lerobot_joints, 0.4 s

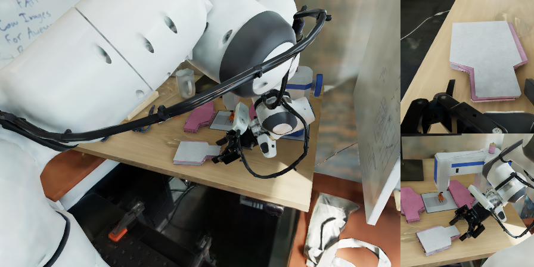R joints -28 63 19 -89 29 110 35, 541 64 18, -31 78 -54, 94 35 -3, 88. Camera -14 -303 610, 64 48 -60, 53 -84 -11
{"j1.pos": -27.6, "j2.pos": 62.9, "j3.pos": 18.7, "j4.pos": -88.6, "j5.pos": 29.4, "j6.pos": 110.5, "j7.pos": 35.2, "grip.pos": 100}

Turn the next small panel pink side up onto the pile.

{"j1.pos": -27.8, "j2.pos": 63.6, "j3.pos": 19.1, "j4.pos": -87.0, "j5.pos": 31.1, "j6.pos": 108.1, "j7.pos": 33.6, "grip.pos": 100}
